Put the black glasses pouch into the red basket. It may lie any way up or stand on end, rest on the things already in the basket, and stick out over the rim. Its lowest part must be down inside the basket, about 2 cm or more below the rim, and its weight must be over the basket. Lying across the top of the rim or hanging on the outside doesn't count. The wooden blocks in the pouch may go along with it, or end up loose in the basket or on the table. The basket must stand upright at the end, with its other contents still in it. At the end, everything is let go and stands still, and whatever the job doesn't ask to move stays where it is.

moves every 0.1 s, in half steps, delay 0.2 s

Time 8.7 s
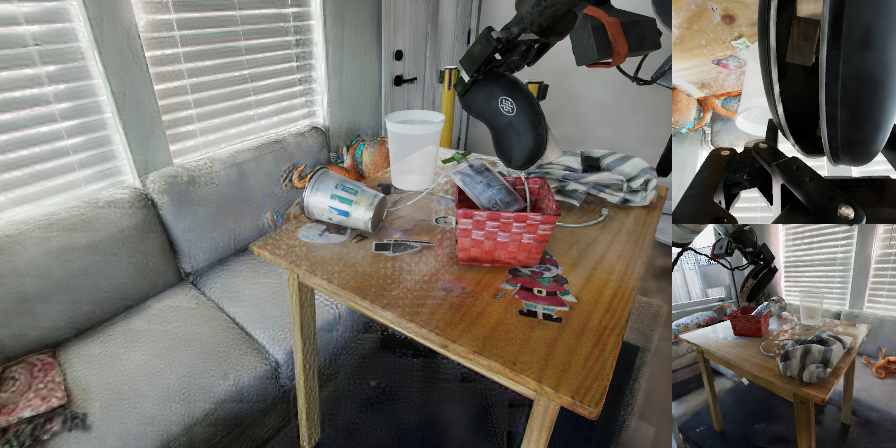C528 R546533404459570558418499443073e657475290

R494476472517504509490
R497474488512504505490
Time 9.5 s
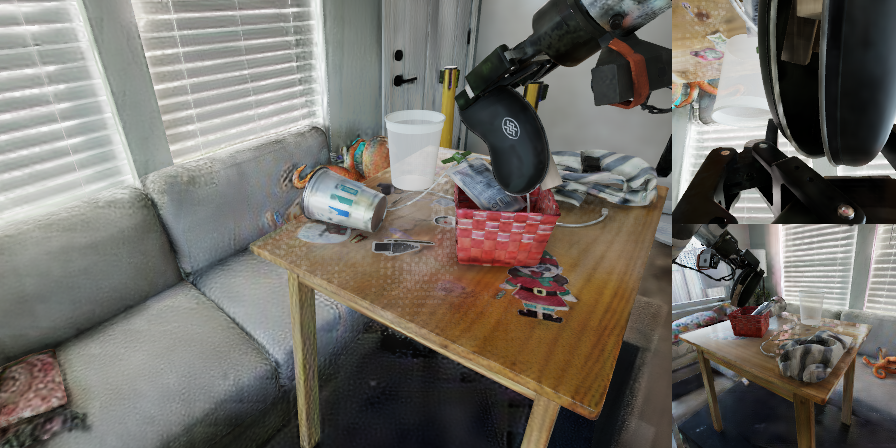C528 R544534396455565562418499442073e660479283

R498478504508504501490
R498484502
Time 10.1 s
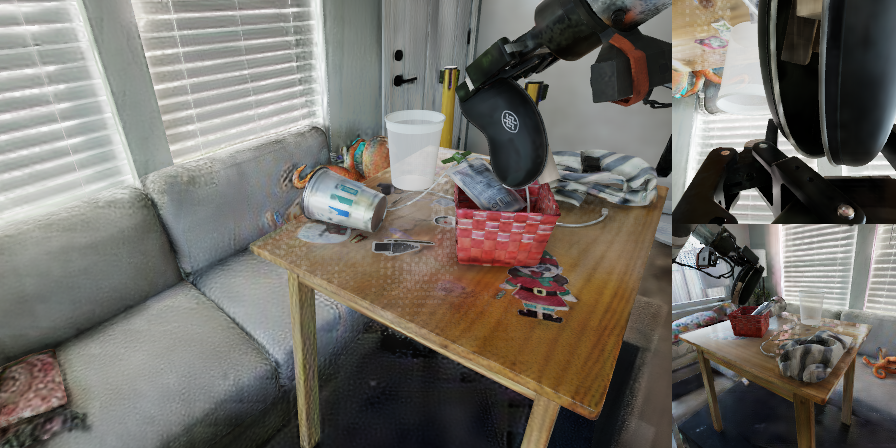C528 R544531396456561566417501444073e659480280

hold
hold
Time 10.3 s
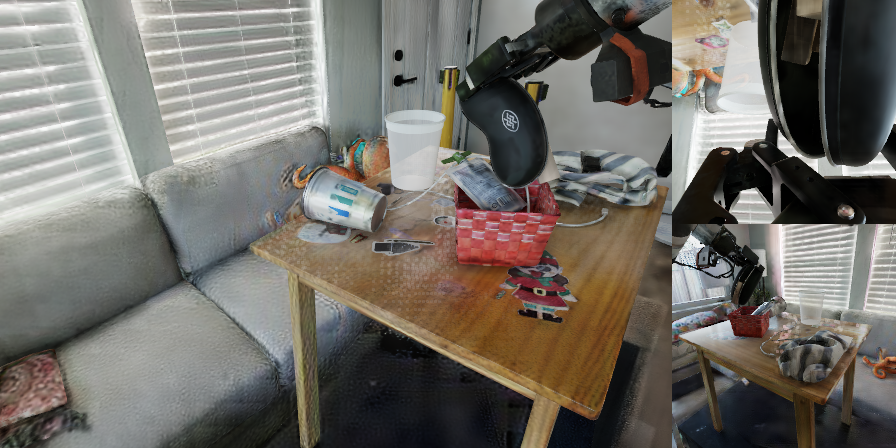C528 R544530396456561566417501444073e659480280

hold
hold
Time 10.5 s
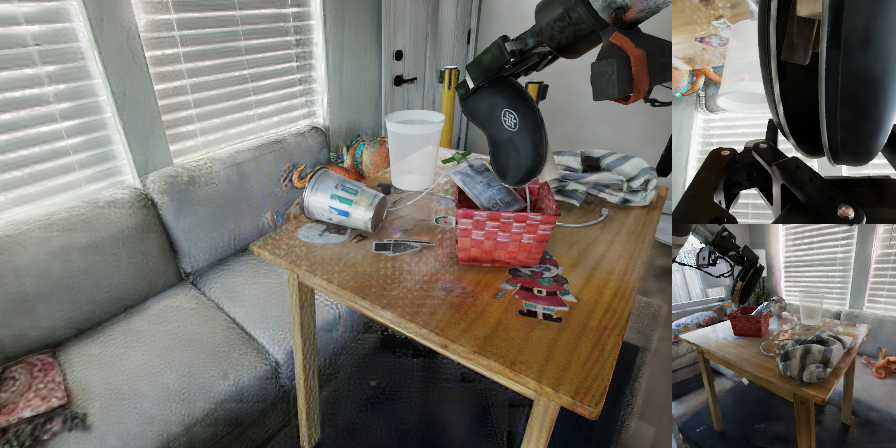C528 R544530396456561566417501444073e659480280

hold
R498504502
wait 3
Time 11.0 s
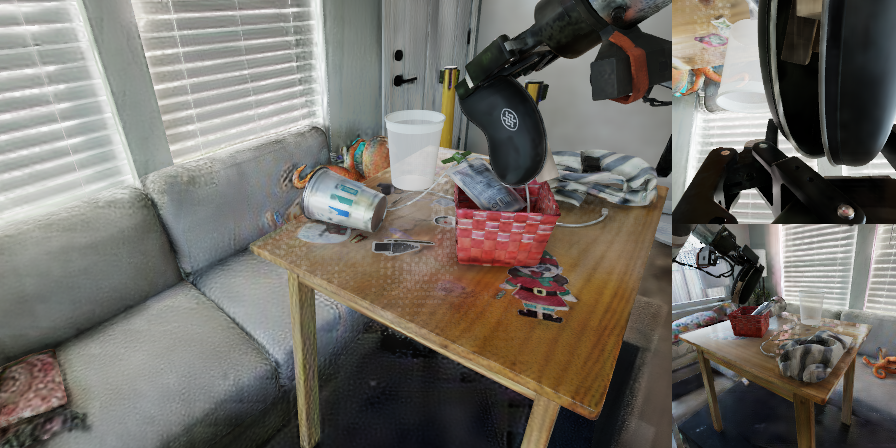C528 R544530397456561566417501444073e658480280

hold
hold
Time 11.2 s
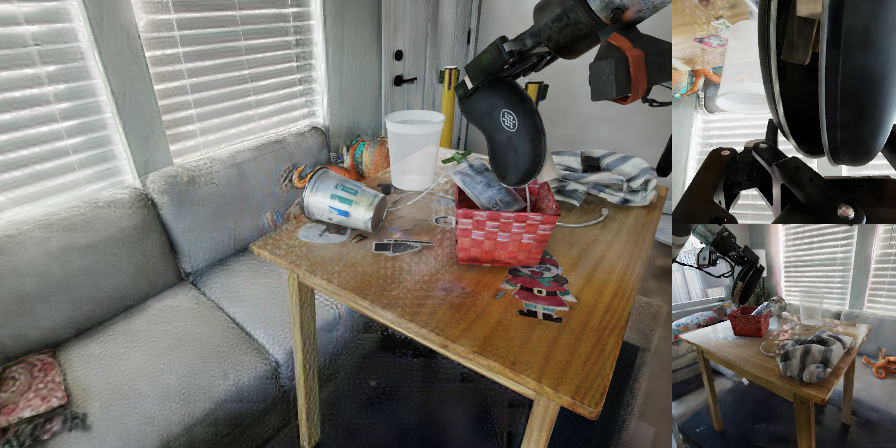C528 R544531397456561565417500444073e658480280

hold
hold
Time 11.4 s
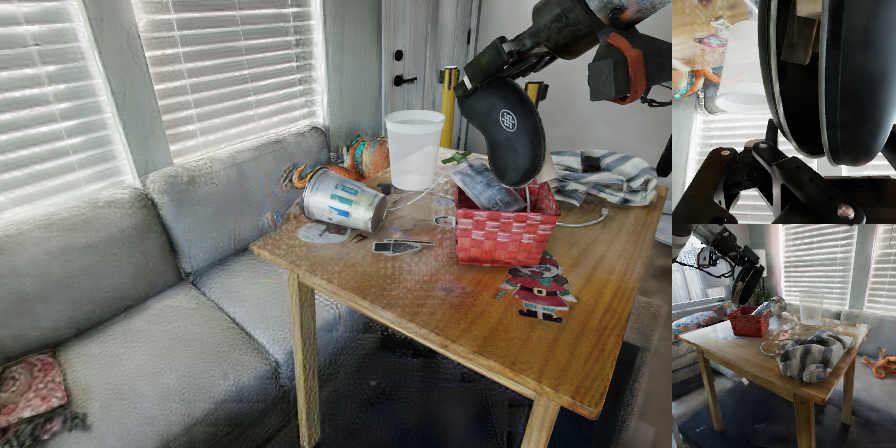C528 R544531397456562565417501444073e658479280

R502510500
R502522502
R500544504
R498564504
R498570500
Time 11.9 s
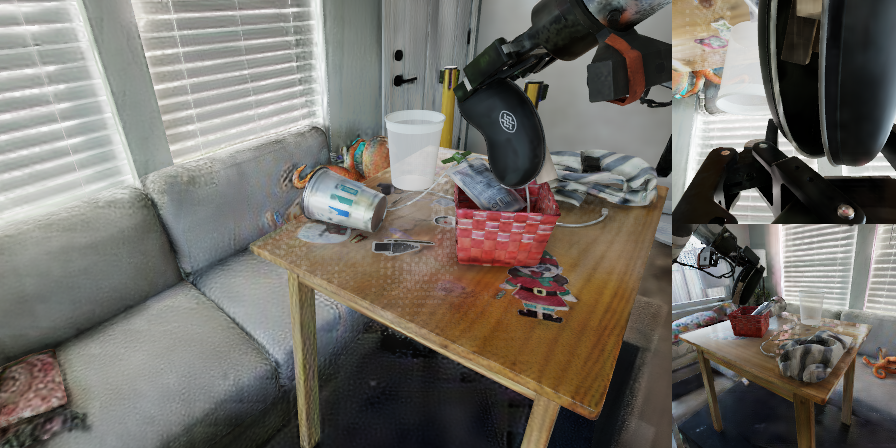C528 R544532397456562565417501444073e657479281

R500568498
R502552496
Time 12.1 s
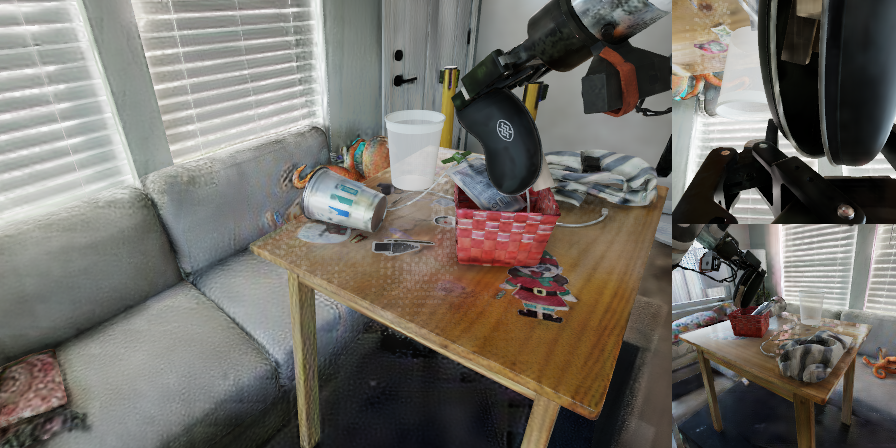C528 R544537398456562565417501444073e655478281

R502540494
R504528494
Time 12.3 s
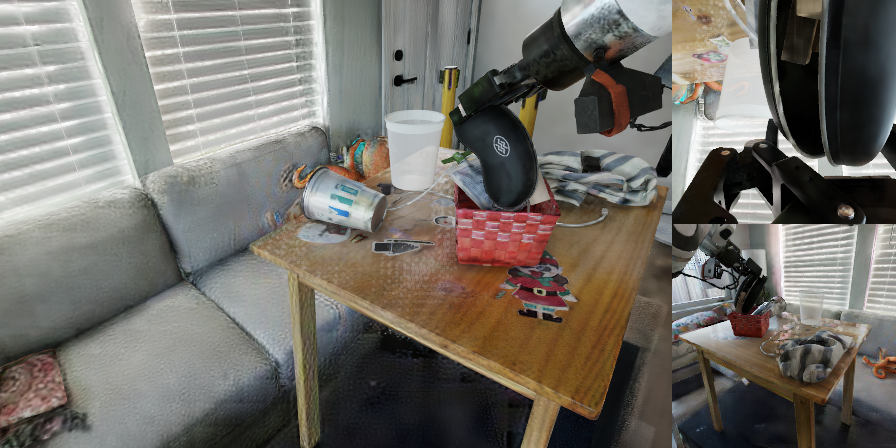C528 R543541398457562565417501444073e652477282

R504522494
R504514494
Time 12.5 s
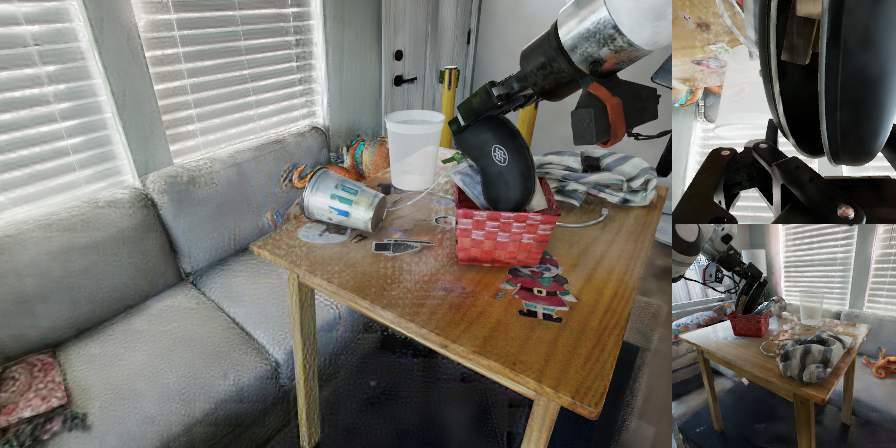C528 R543543398457562565417501444073e651477282

R504510494
R504508494
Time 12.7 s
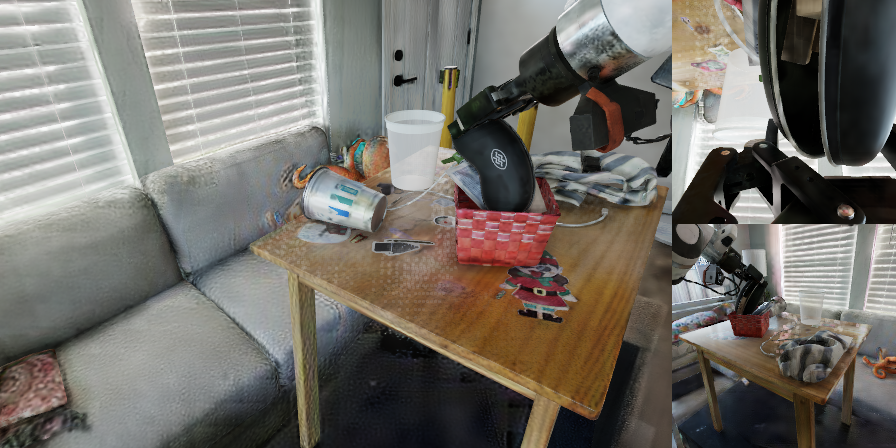C528 R543544398456562565417501444073e650477282

R504508494
R504508494
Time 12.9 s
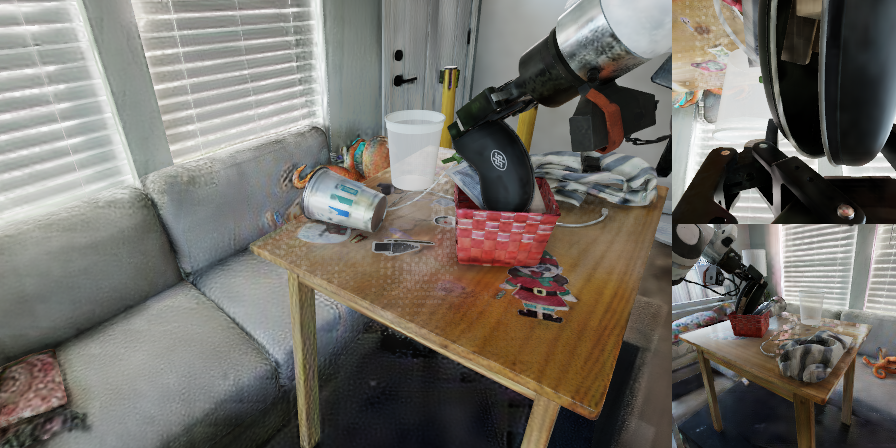C528 R543544398456562565417501444073e650477282

R504508494
R506506496
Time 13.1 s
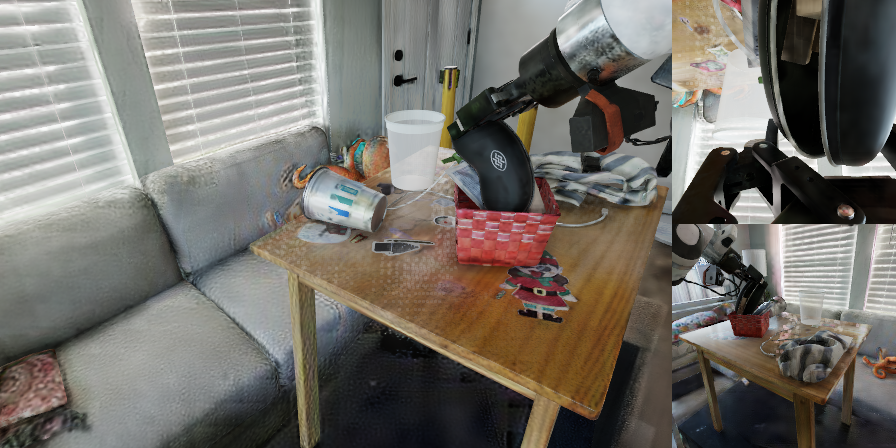C528 R543544398456562565417500444073e650477282

R506502498
R506500498
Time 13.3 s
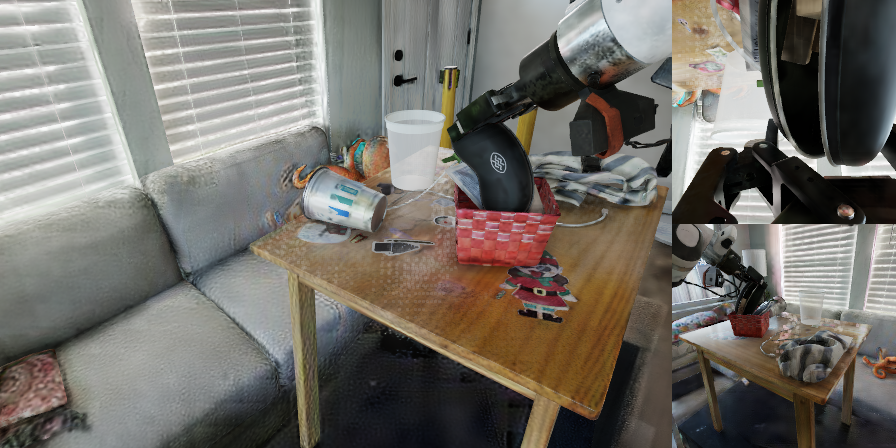C528 R543545398456562565417500444073e650477282

R506500498
R504500498
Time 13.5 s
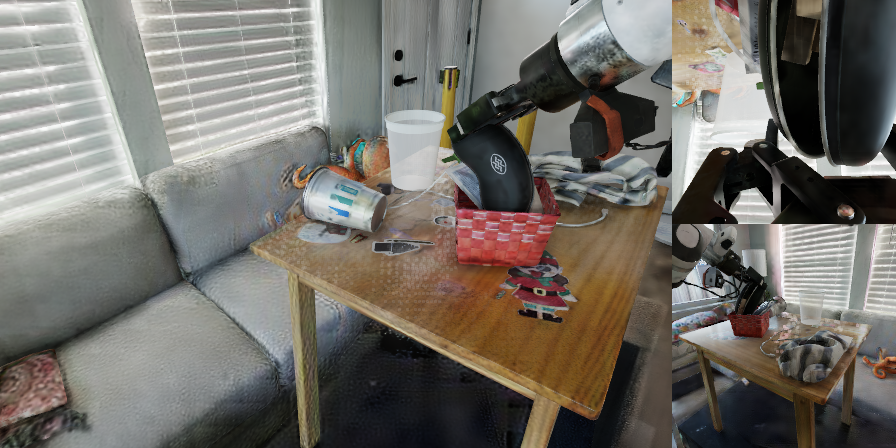C528 R543545398456562565417500444073e649477282

hold
hold
